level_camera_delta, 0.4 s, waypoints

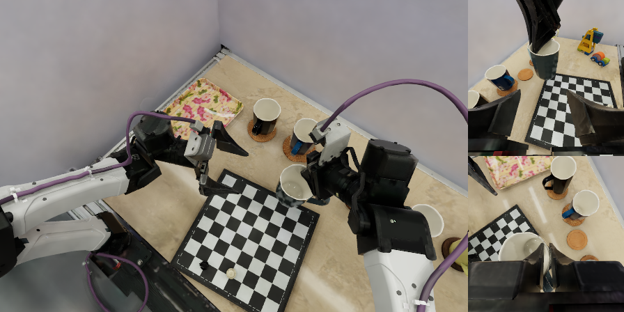R 162 536 209, -38 61 70, 88 0 48, 11. L 8 538 210, 97 7 -22, -22 4 -97, 88. Camera 762, -1 91 42, 100 1 0

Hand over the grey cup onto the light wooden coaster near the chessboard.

R545472514505553499489 L500513503497497504501
